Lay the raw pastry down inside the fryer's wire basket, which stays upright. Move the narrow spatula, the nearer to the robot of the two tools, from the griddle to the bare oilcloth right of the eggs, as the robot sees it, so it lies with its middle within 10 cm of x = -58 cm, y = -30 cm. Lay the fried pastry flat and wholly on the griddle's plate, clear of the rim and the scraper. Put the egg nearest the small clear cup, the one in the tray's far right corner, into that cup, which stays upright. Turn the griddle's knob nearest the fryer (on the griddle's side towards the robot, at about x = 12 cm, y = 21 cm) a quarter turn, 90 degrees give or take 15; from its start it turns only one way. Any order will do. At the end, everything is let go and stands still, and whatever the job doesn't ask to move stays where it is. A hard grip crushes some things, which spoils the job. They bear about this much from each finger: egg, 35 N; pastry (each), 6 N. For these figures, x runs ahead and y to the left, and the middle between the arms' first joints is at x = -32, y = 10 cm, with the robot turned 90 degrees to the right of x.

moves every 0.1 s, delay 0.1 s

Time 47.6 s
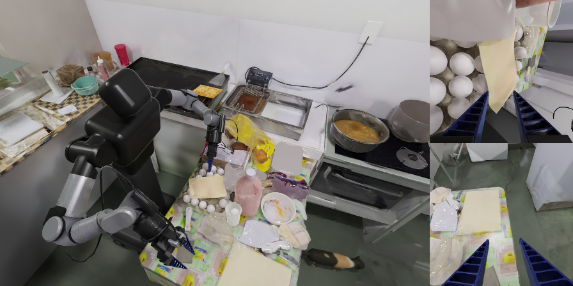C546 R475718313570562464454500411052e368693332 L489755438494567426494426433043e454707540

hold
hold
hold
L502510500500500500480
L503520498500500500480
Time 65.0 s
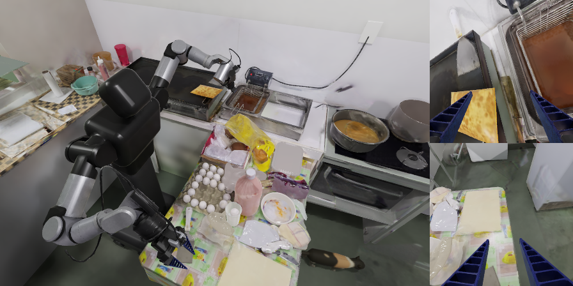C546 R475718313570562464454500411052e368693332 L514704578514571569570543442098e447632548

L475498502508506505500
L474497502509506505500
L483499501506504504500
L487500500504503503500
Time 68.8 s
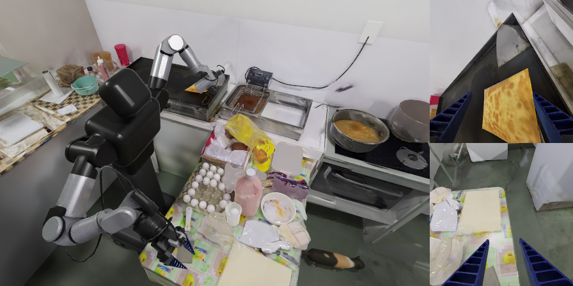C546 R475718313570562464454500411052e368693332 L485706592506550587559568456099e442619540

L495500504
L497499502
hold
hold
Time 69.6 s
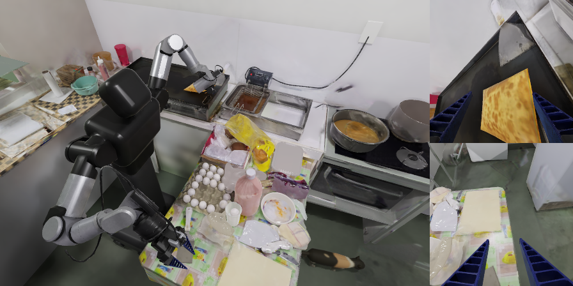C546 R475718313570562464454500411052e368693332 L483707594506549587561567457099e442619540

L484516507498497495500
L489509504499498498500
L490507504499498498500
L490507506498498496500
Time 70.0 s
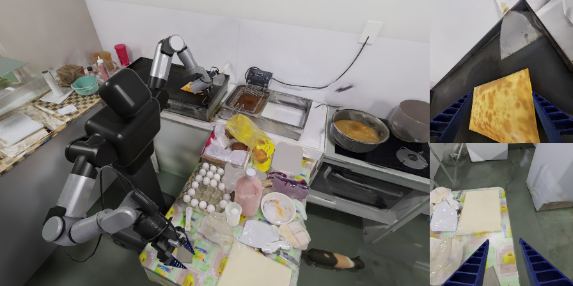C546 R475718313570562464454500411052e368693332 L478712597507551586567561458099e441619540

L488507506498497497500
L493503504
L495502503500499498500
L494502503500499498500
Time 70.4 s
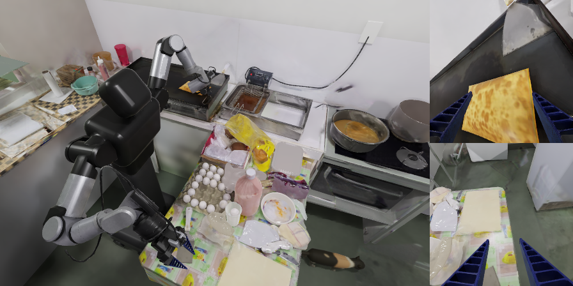C546 R475718313570562464454500411052e368693332 L474714599506552585571558459099e440618540

L493502503499499498500
L495501503
L495501503499499499500
L495501502499498498500
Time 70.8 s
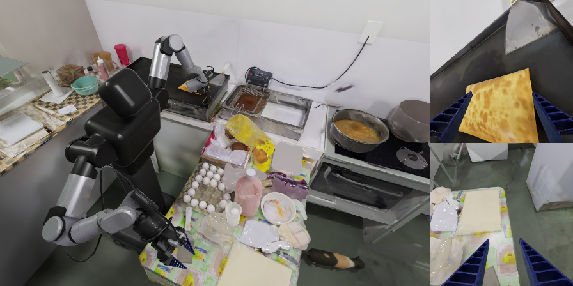C546 R475718313570562464454500411052e368693332 L472715600506553584572556459099e439618540

L495501503
L496501502
L498500501
hold
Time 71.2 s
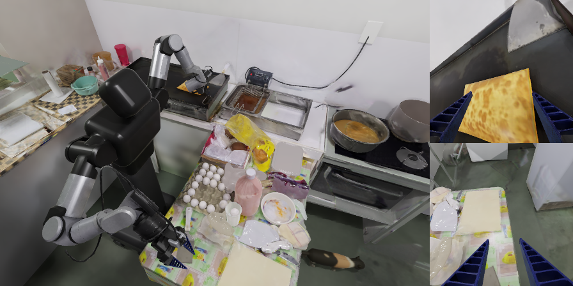C546 R475718313570562464454500411052e368693332 L471715600506554584574554460099e438618540

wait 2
L506499496
L512499492
L513492490497501500500
L510485490495502500500
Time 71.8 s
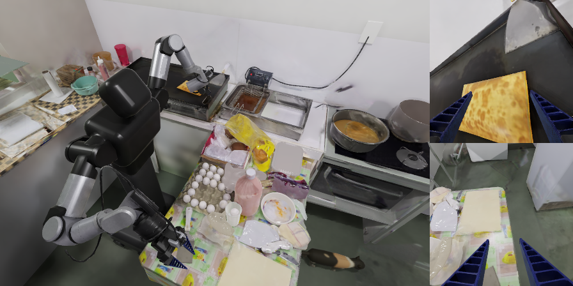C546 R475718313570562464454500411052e368693332 L473715598506555584573555460099e437617539

L508470491491504499500
L504462489486505500500
L503460493488504500500
L504466493490504499500
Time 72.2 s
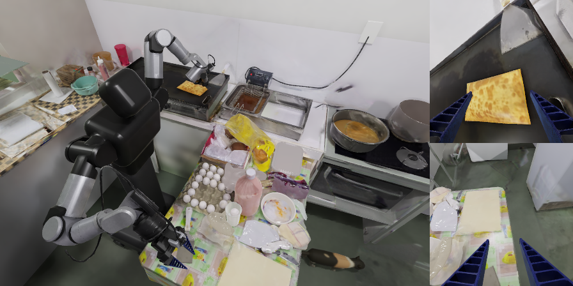C546 R475718313570562464454500411052e368693332 L474703594509567574569549447099e427608531

L503481496494502499500
L502492501
hold
hold
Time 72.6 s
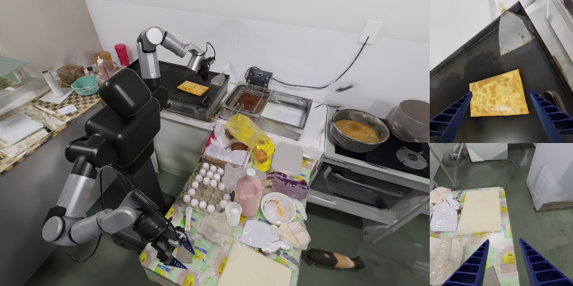C546 R475718313570562464454500411052e368693332 L475696592511572569568545442099e419606528

hold
hold
hold
hold
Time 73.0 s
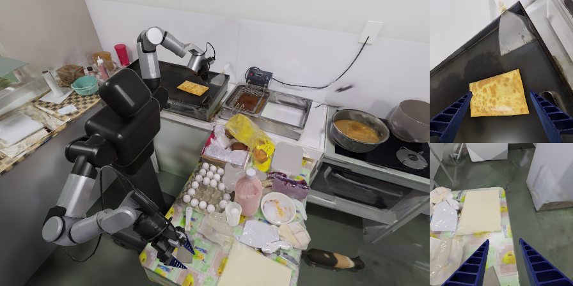C546 R475718313570562464454500411052e368693332 L475696592511572569568545442099e419606528

hold
hold
hold
hold
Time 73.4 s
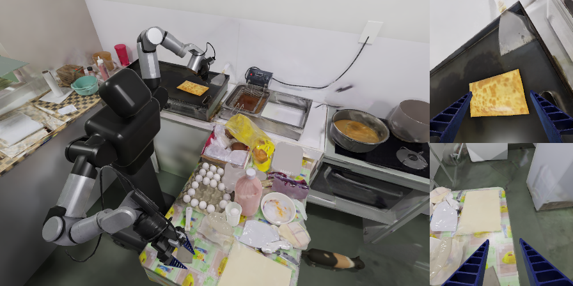C546 R475718313570562464454500411052e368693332 L475696592511572569568545442099e419606529

hold
hold
hold
hold
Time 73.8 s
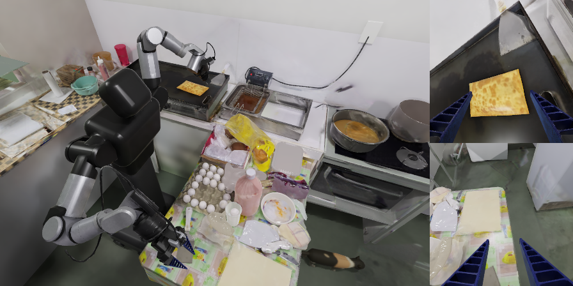C546 R475718313570562464454500411052e368693332 L475696592511572569568545442099e419606529

done
